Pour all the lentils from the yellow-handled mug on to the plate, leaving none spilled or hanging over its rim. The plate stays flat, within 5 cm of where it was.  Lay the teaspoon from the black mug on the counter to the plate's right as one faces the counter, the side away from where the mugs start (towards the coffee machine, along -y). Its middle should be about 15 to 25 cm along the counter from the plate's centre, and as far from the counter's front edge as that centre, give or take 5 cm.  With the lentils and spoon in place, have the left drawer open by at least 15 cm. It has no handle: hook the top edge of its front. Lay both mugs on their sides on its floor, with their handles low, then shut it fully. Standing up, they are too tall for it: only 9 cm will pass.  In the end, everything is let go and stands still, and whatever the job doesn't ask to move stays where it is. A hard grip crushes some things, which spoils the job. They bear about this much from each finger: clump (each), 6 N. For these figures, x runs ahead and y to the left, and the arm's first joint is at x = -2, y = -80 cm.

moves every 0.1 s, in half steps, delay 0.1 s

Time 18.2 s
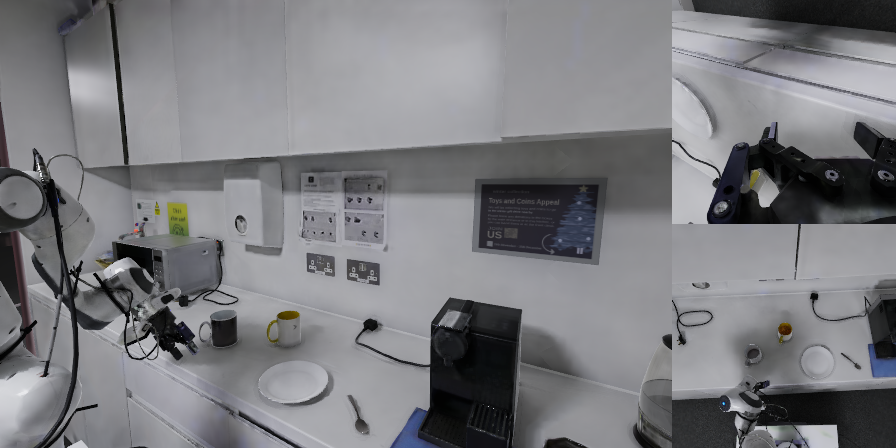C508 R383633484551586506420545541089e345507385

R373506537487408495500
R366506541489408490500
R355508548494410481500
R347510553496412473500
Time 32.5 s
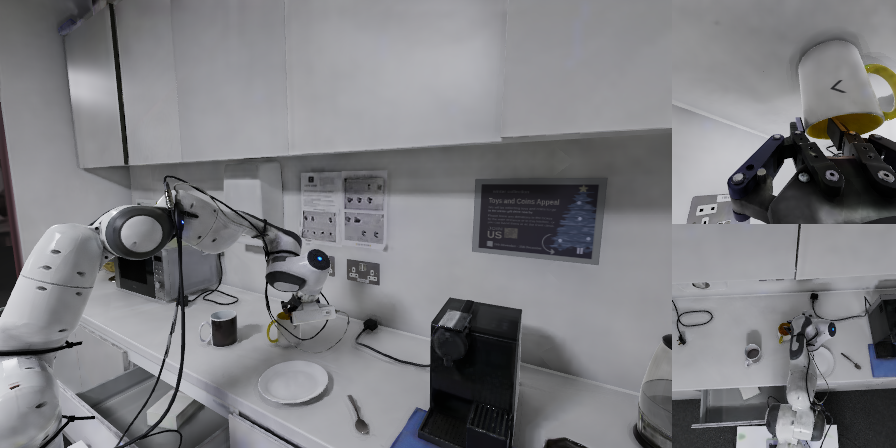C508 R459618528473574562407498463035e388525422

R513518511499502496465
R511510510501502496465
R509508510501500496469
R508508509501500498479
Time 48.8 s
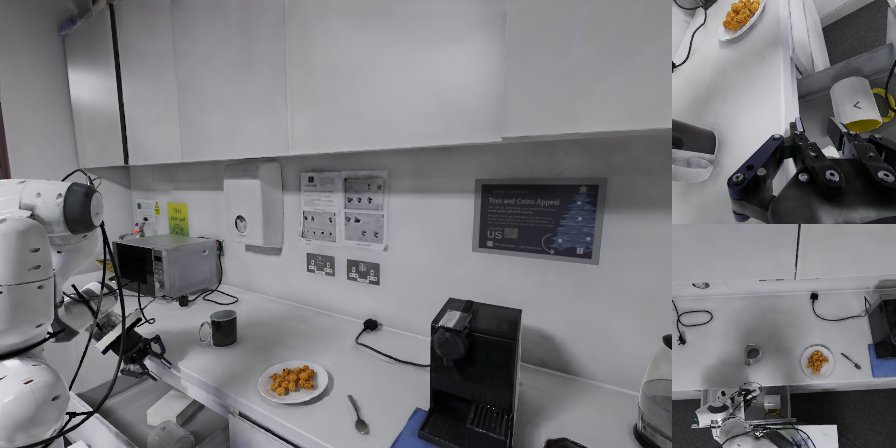C508 R369638479577563488449549430036e348511409

R555398599527494575500
R555406610530494580500
R552414615530492584500
R550420619533492583500
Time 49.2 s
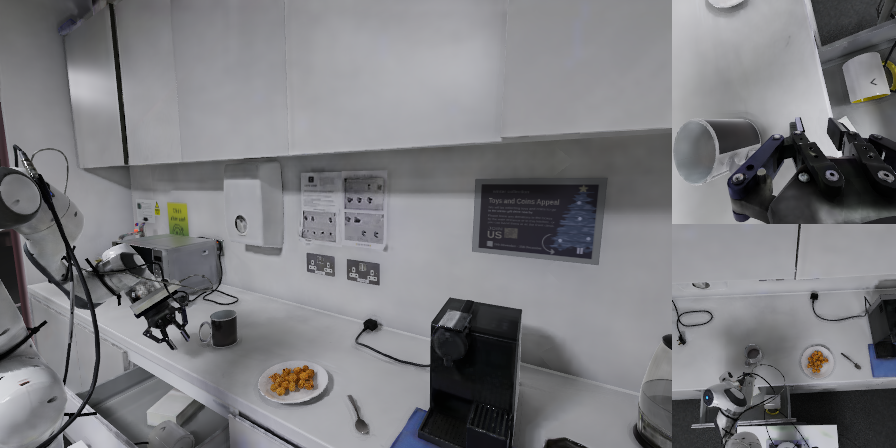C508 R378623492548587499433536435036e340508389

R551422623535492584500
R559424626542492580500
R564428628545494579500
R574446629549494574500
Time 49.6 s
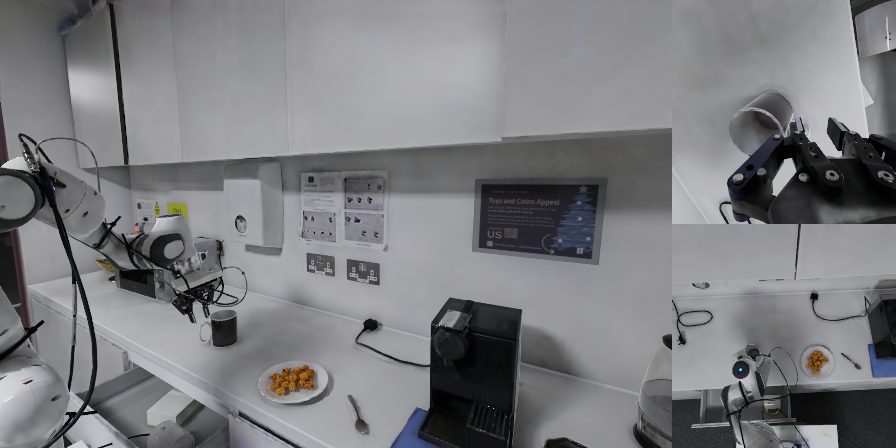C508 R387609506509598518423519439036e345507388

R581462629551496572500
R576498619546494564500
R568526610541494558500
R551544591531492545500
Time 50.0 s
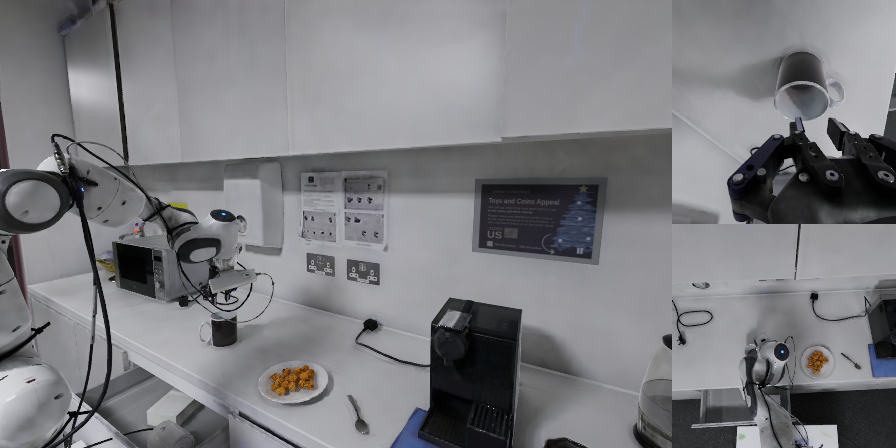C508 R398601518479589542419508442036e354507393

R539548579524492534500
R524536559514494522500
R514520545508496513500
R510508533506496508500
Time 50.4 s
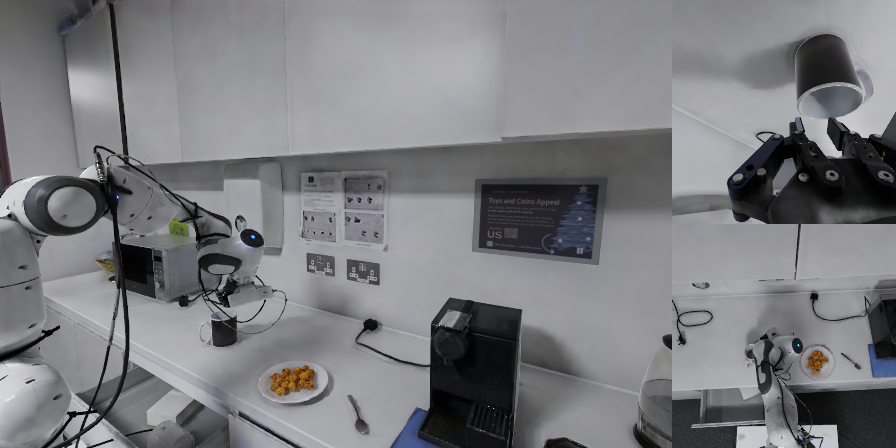C508 R404606526464577552419501442036e363509404

R506504525504496506500
R505504523504496506500
R506508521502498507500
R507510517
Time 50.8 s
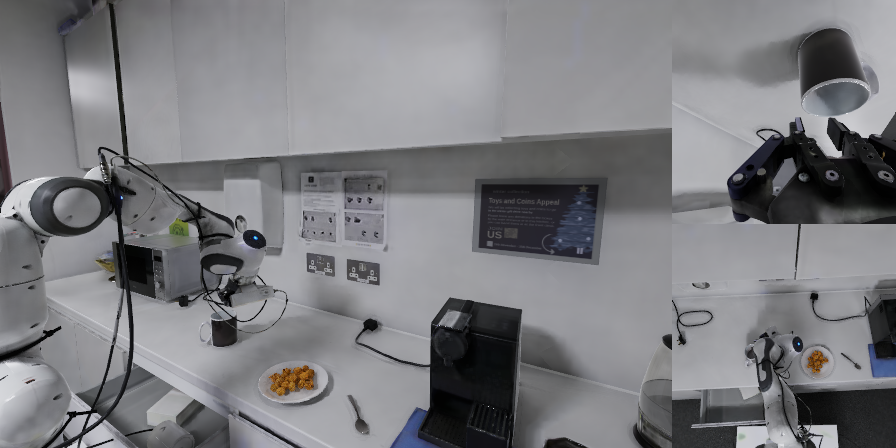C508 R404606528462575553419501441036e364510406

R508512513
R508508509
R503504503
hold
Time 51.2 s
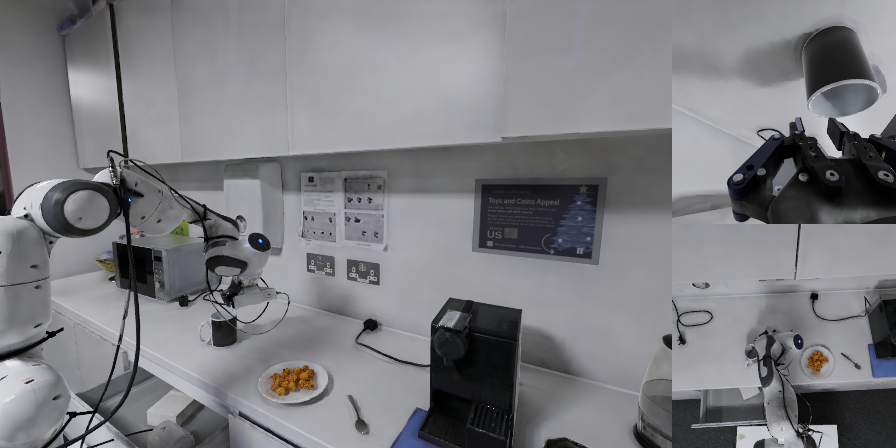C508 R405607530460574553420499440036e366511408

R499496497
R497494497
R498496495
R498496495
R498498495
R498498495
R498498495
R498498495
R498498495
R498498495
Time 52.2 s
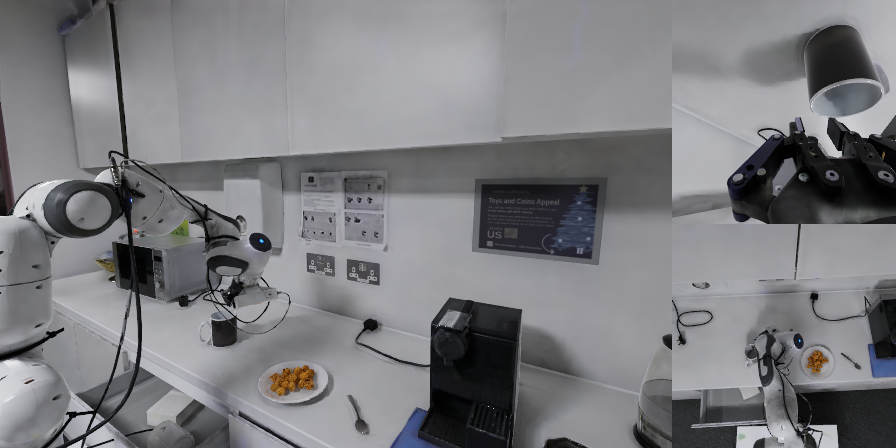C508 R405607531460574553420499440036e366511409

R498500495
R498502495
R498502495
R498502495
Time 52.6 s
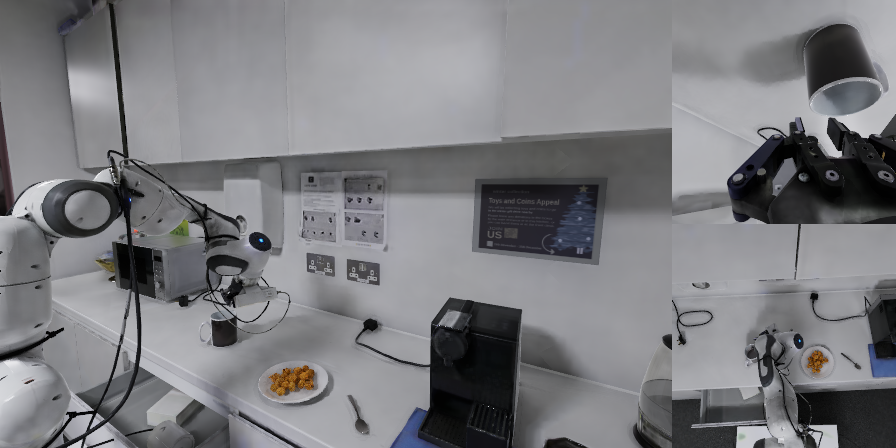C508 R405607531460574554420500440036e366511408

hold
hold
hold
hold
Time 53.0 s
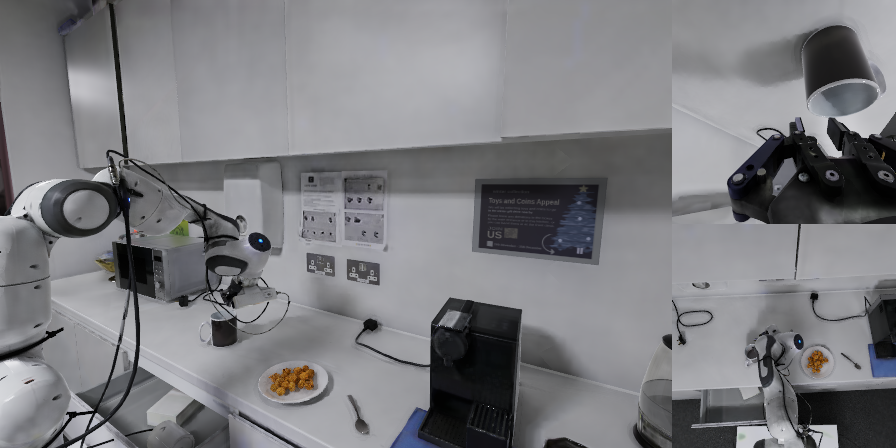C508 R405607530460574553420499440036e366511408

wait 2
R498518506
R495534509500502500500
R491550514501504498500
R493560521
R494562523
R499560523
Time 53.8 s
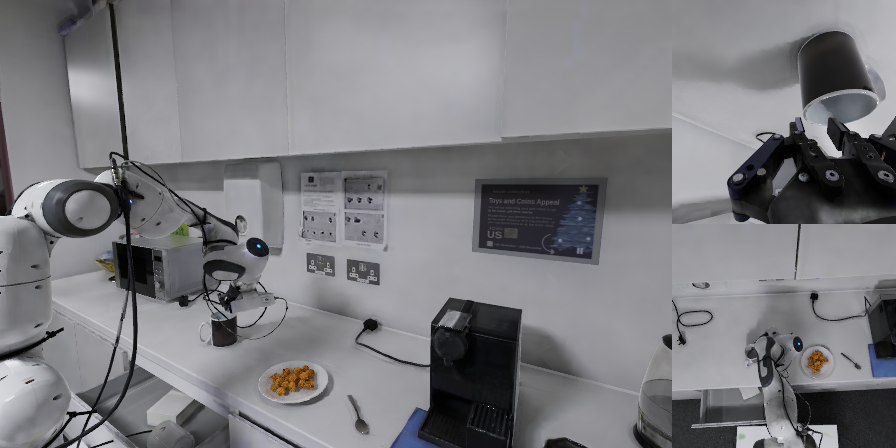C508 R403611529460574553419498442036e366511409

R504554520
R506550519
R506538519
R504526518
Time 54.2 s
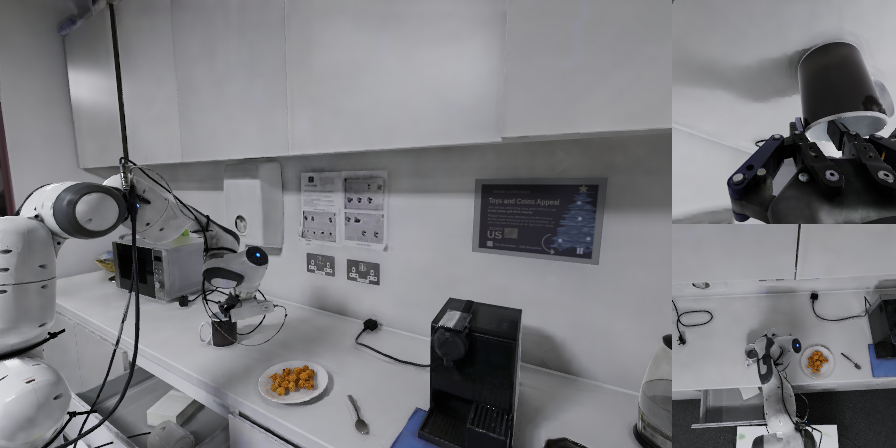C508 R403618530460574553419498442036e367512412

R504518518503500497465
R504512518503500497465
R504512518504500495468
R502512518504500495478
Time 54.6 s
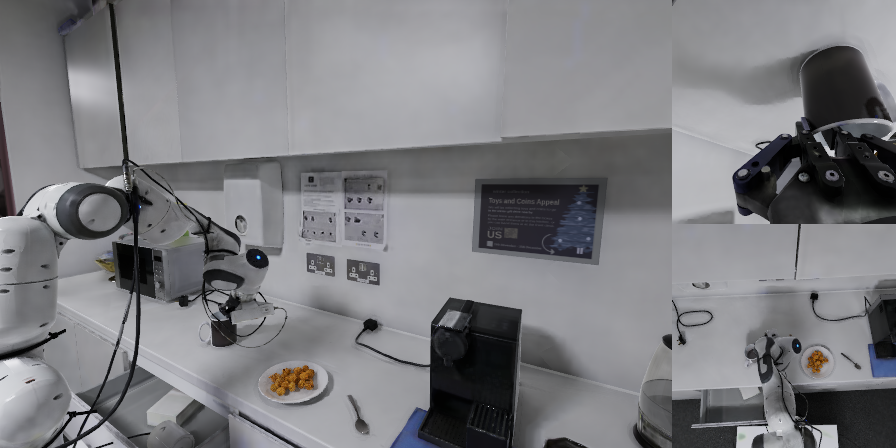C508 R403619530460574553418497442022e368513412

R501514515503500497488
R502514511501500498492
R501488509500500500492
R501464509500500500492
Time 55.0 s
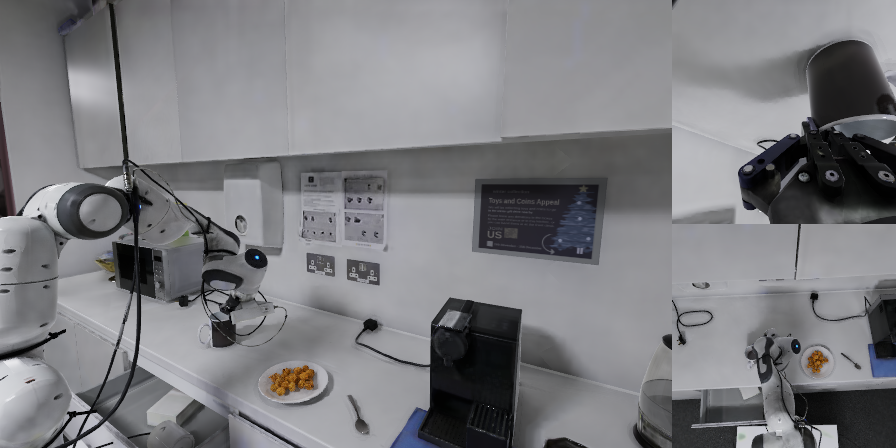C508 R403619531461574555418500442008e367513412

R499432508499500497492
R496402507497498497492
R473400497489496488492
R451410490482494483492
R415438477469488468492
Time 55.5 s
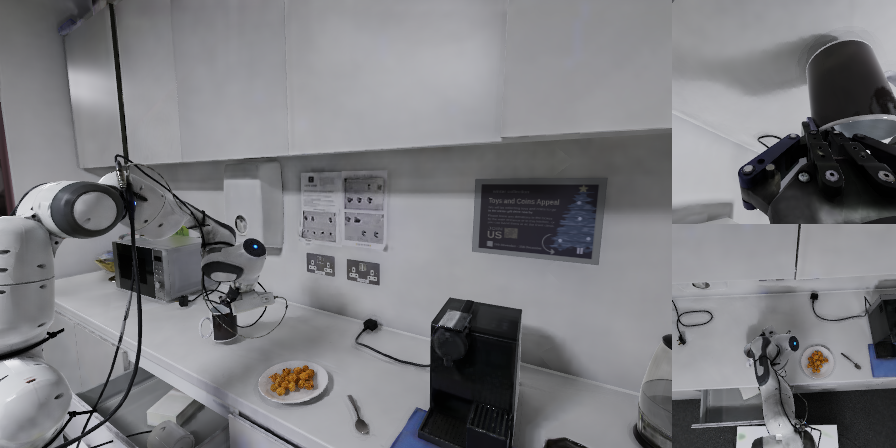C508 R402612532464577552420502441008e365512410

R390462469460486455492
R379480463457484441492
R376488460456484432492
R382492455458484426492
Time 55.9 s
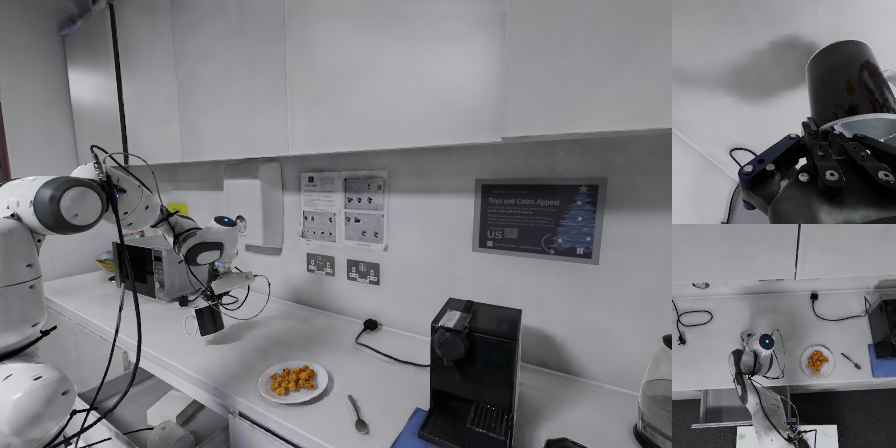C508 R386609530479593531428507431008e359510406

R391492454458484424492
R397496448459484423492
R404496448462486419492
R404496452465486416492
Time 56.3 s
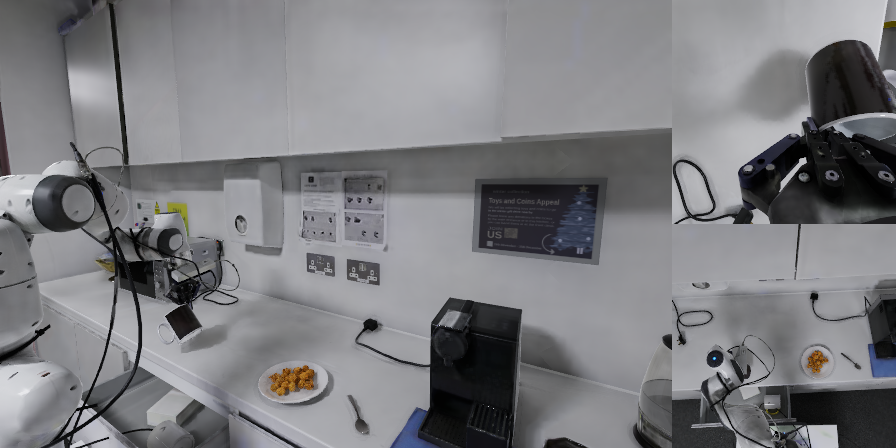C508 R364613523513599508444514419008e352509405

R402498460468486415492
R397506467472484416492
R395510473474484415492
R390520475482486430492
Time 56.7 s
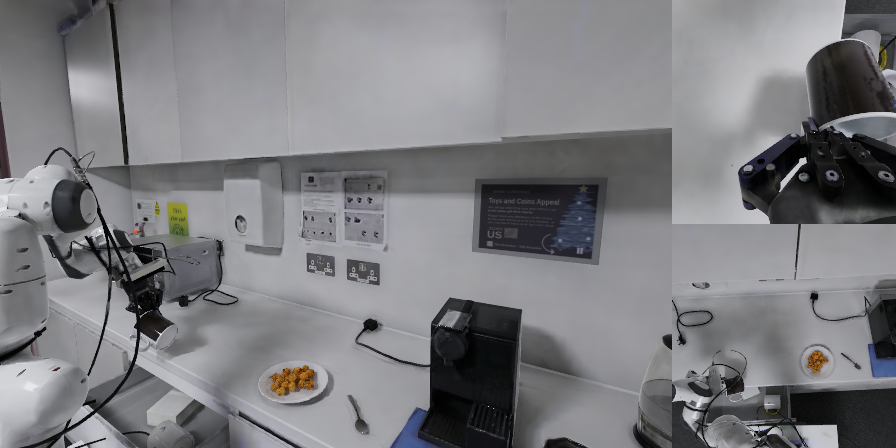C508 R347615514548588496460518410008e347511410

R385526478489488446492
R402542483496494463492
R422552488502496475492
R461578504506502483492
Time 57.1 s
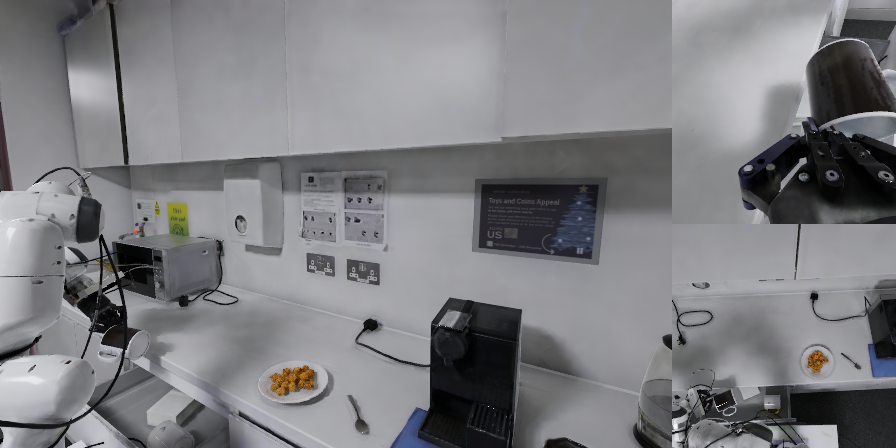C508 R324626504571570495477517404008e340518425

R491598514506504487492
R509612522506506487492
R516620529508506490492
R515620530509504492492
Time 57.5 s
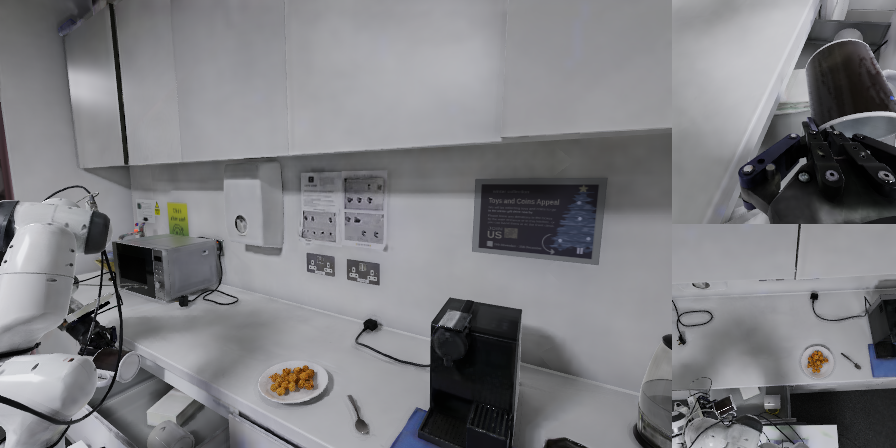C508 R319643501573568495478516404008e337526435

R512614532509504492492
R511608531509502492492
R508604532510502491493
R508586532511502491493
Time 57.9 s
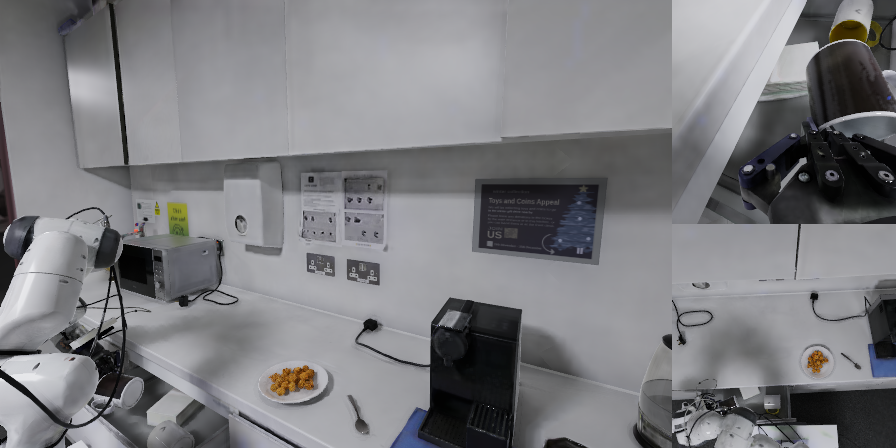C508 R320662501573568493477515404008e336535445

R508570532511502491493
R509548535511502491493
R509530535511502493493
R511508536511502493493
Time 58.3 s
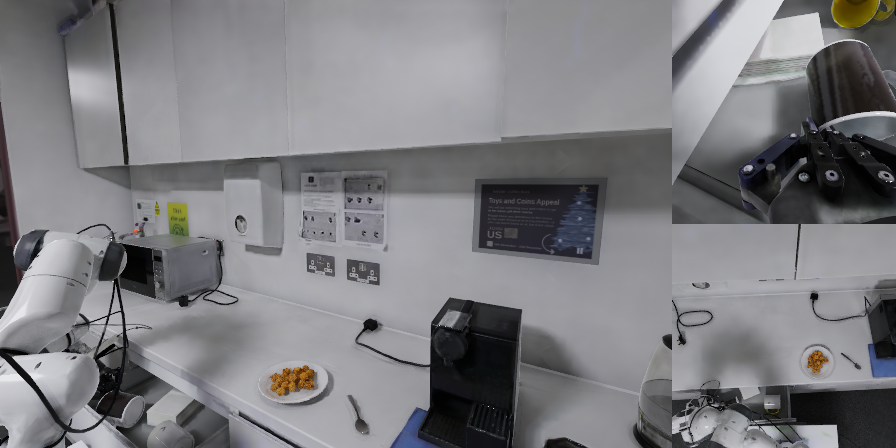C508 R319677501573568493477515404008e333545451

R510498533511502493492
R511498531511502493492
R511498531511502493493
R511498531510502495493
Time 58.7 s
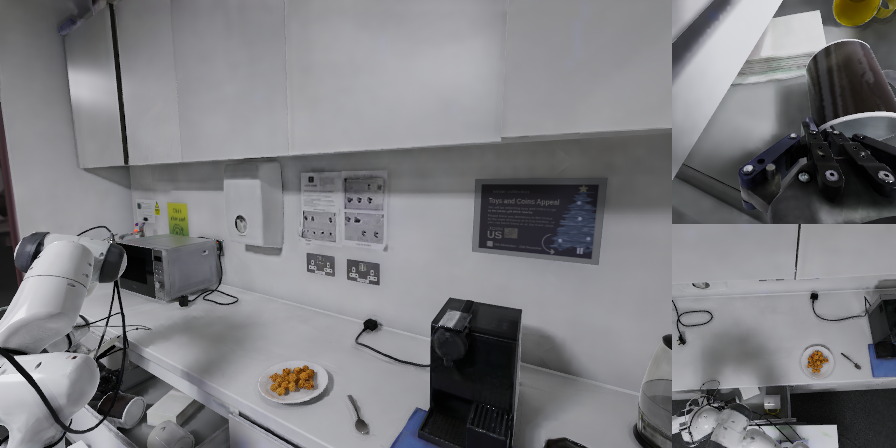C508 R319679501574567493477515404008e332546452

R509498529510502495493
R509498524510500495493
R507498517508500496493
R504500508
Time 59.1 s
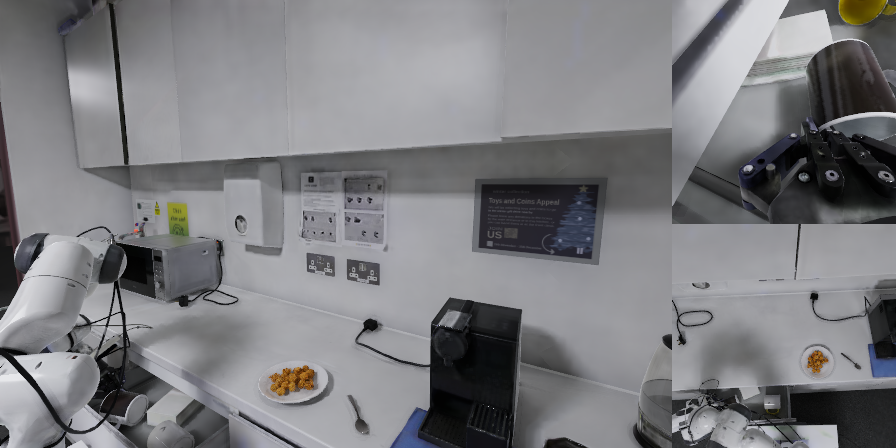C508 R320679504575566495477519405008e332547453

hold
hold
hold
hold
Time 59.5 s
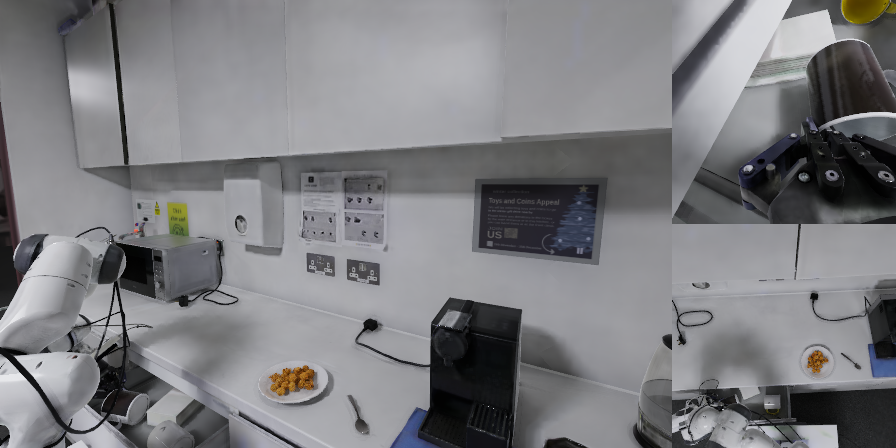C508 R321678505576565496477521405008e332547453

R501500498500500500521
R501500498498500499521
R501500498498500499521
R499498497498500499511
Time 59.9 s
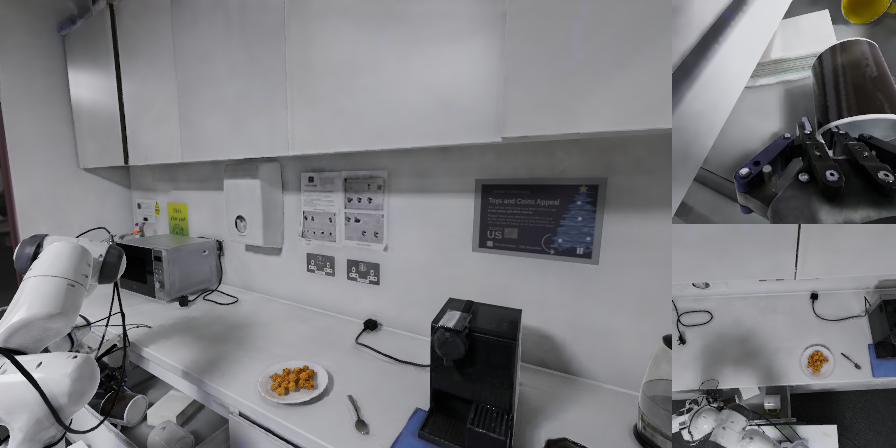C508 R321679505576565496477521405023e331547453

R480490502
R461480504
R449462506
R444446502
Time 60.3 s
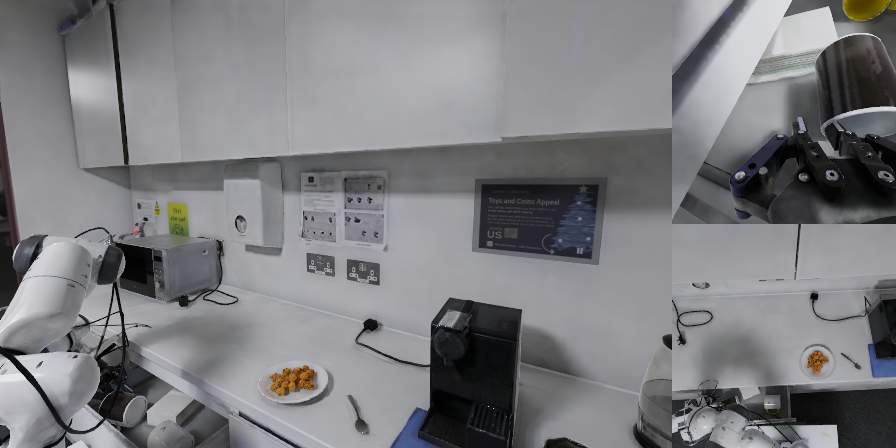C508 R318678507575566498478522405030e331548452

R453410501
R464378500494502500500
R475340498493502502500
R484312497493502502500
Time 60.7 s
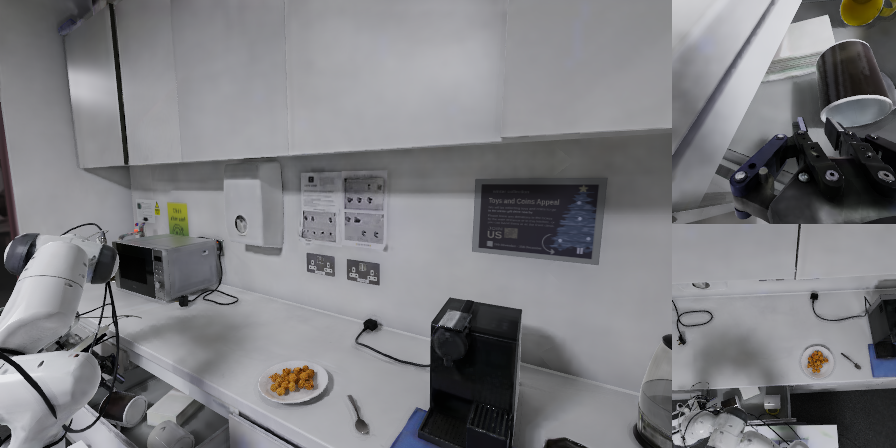C508 R311670509576565499478524405030e328547451

R482318479490494503470
R479336463488488504470
R470384428483472507474
R464424401478460509484
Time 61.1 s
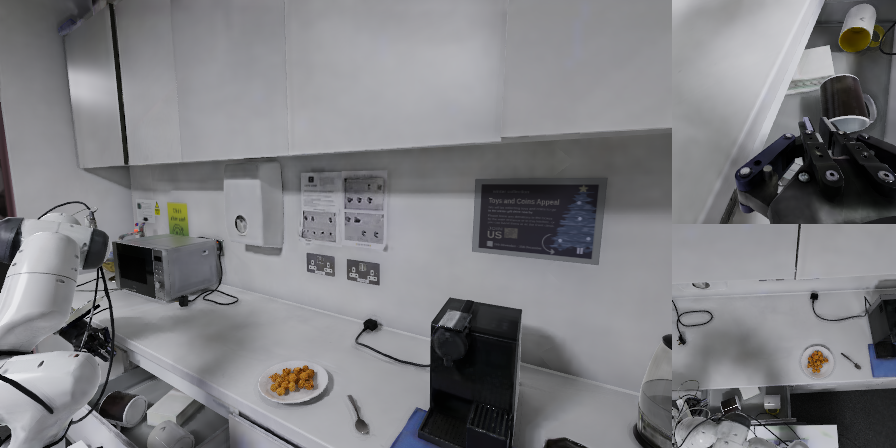C508 R306646511575566500479523405016e329536443

R453468366473444510494
R445496346471432511500
R445522340472426507500
R451536342475426504500
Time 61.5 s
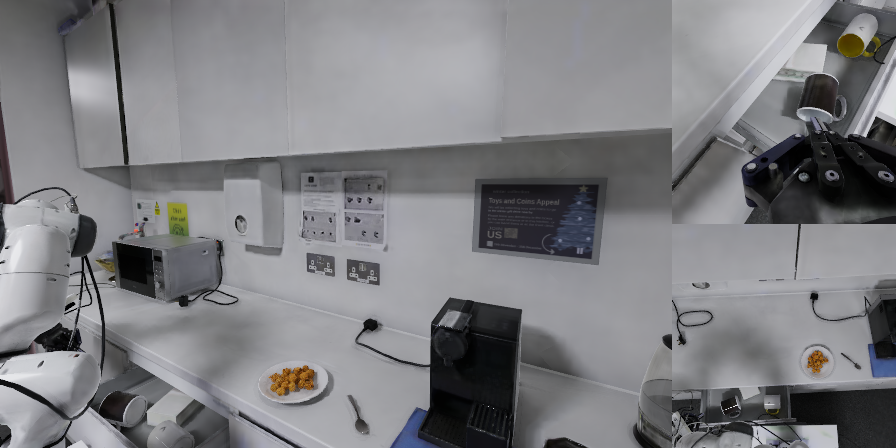C508 R295639498570570510502513401000e329526433

R469556369480436502500
R483570401485444499500
R504588446490460499500
R515602475492474497500
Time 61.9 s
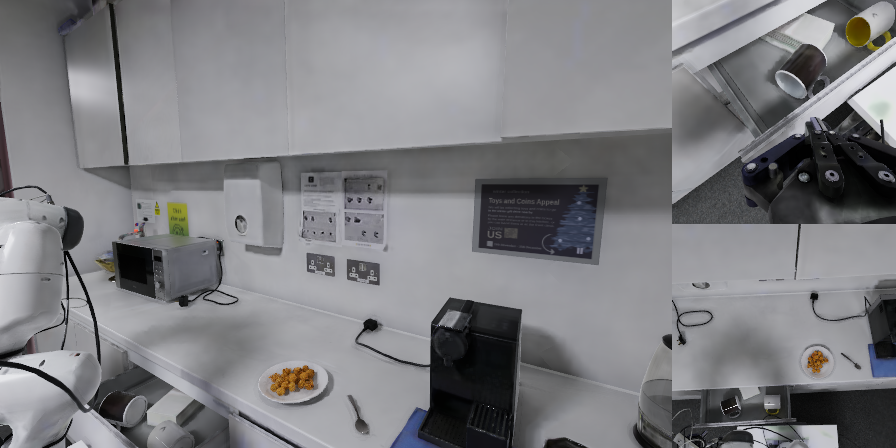C508 R284649476562574527536503407000e327522426

R518596496494486500500
R516590501496494501500
R510560501
R503532499
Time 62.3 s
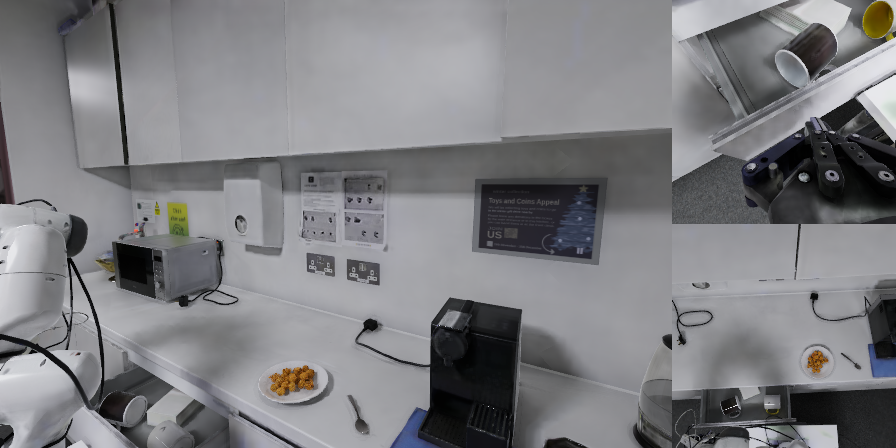C508 R286661475560574530544500410000e326526430

R496508499
R494498500
R494494500
R496496499
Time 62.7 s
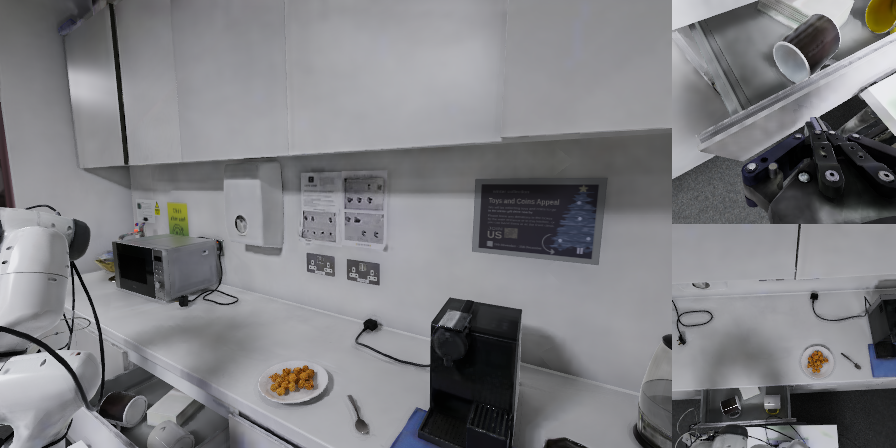C508 R287666475560574529544499410000e325528433

R500496500
R503496499
R504496501
R504496499
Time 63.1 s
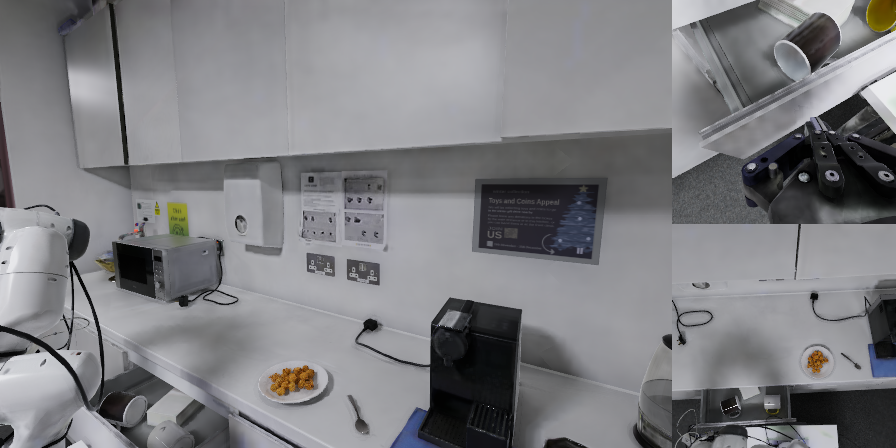C508 R286666475560574529544500410000e325528433

R503496499
R503494499
R503494499
R503496499
R505498498
R506500496
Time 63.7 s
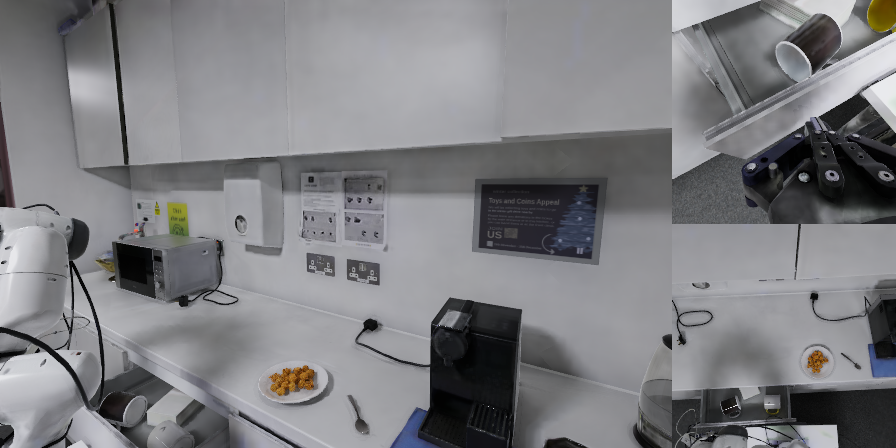C508 R286665475560574530545500410000e325528432

R504500495
hold
hold
hold
